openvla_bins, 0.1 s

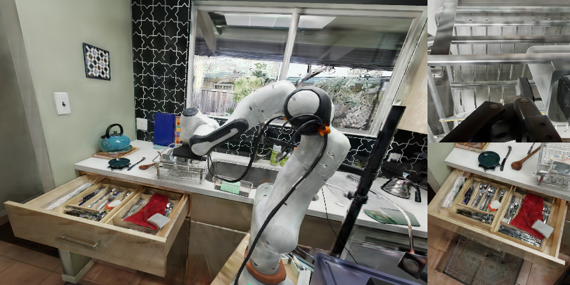R -144 105 908, -14 68 72, -98 -17 -2, 28. Camera 529, 10 -95 -29

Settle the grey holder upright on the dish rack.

128 128 128 128 128 128 80
